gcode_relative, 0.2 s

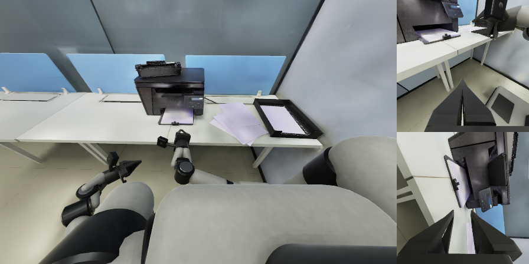R 470 153 75, 96 19 -21, 25 -27 93, 34. L 336 350 11, 69 -67 -26, -69 -72 1, 0. Base. Camera 61 60 503, 70 0 -71, 0 -100 0

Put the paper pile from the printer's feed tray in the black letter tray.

T1 G91 G1 X1.4 Y10.9 Z-5.2 A-5.6 B-2.4 C1.0 S35.0
T2 G91 G1 X0.0 Y0.5 Z0.2
